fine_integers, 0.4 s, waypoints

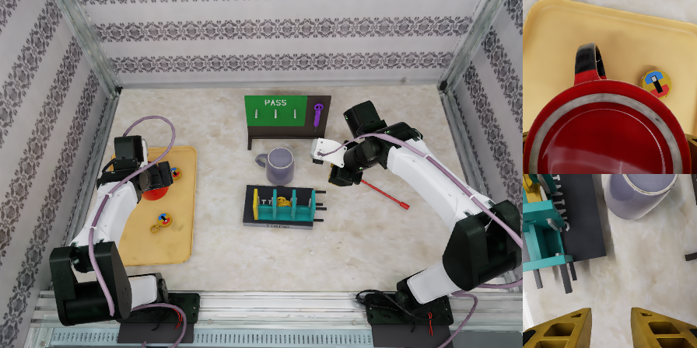R 299 -133 164, 25 36 -90, 96 -24 17, 25. L 313 357 116, 55 16 -82, 26 -96 -2, 85. Camera -185 17 963, 51 3 -86, 1 -100 -3
29920,-13313,16433,-22873,-18572,-6505,2488,31333,35658,11605,-28870,-3822,-8975,8471

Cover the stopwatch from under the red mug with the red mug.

26720,-13351,16433,-21143,-19894,-4785,2404,31182,35391,11345,-28958,-3723,-8944,7809
